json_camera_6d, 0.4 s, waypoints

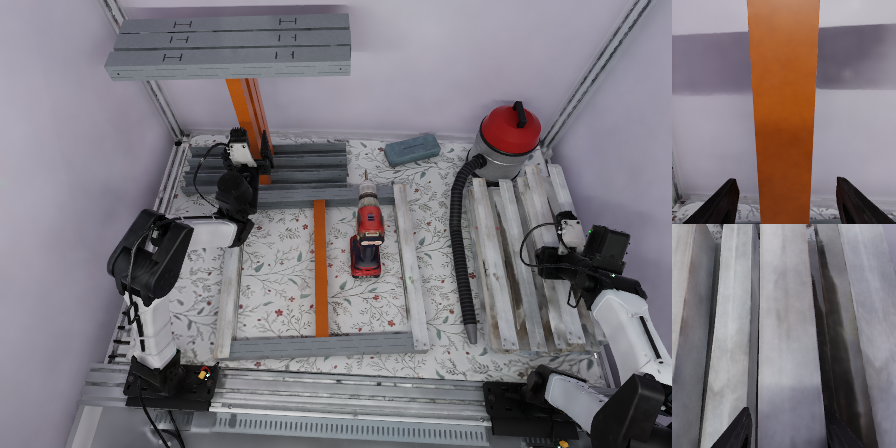R 497 72 909, 6 -18 98, 100 2 -6, 49. L -208 -212 943, 0 -95 31, 100 -1 -1, 66. Camera 955, -1 -49 -87
{"right": {"position": [0.497, 0.072, 0.909], "rotation": [0.008, -0.984, -0.179, 0.998, 0.020, -0.062], "gripper": 0.049}, "left": {"position": [-0.208, -0.212, 0.943], "rotation": [-0.009, -0.313, -0.950, 1.000, -0.007, -0.008], "gripper": 0.066}}

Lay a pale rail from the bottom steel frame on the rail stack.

{"right": {"position": [0.486, 0.028, 0.830], "rotation": [-0.002, -0.978, -0.207, 0.998, 0.012, -0.067], "gripper": 0.063}, "left": {"position": [-0.208, -0.178, 0.901], "rotation": [-0.008, -0.314, -0.949, 1.000, -0.014, -0.003], "gripper": 0.070}}
